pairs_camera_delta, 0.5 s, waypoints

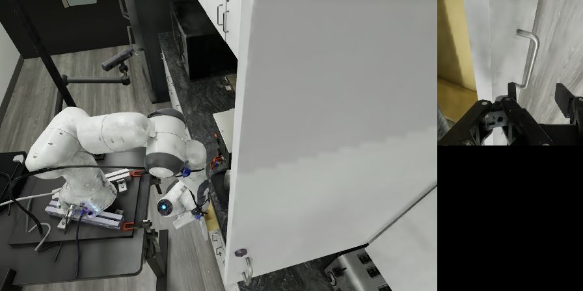R -169 301 1380, 14 15 98, -88 48 5, 49. Camera 1162, 0 -66 -75

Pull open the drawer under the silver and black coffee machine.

position x=+56 y=+0 z=-71 rotation rx=-4.3 ry=+5.7 rz=+1.1 grip=+10
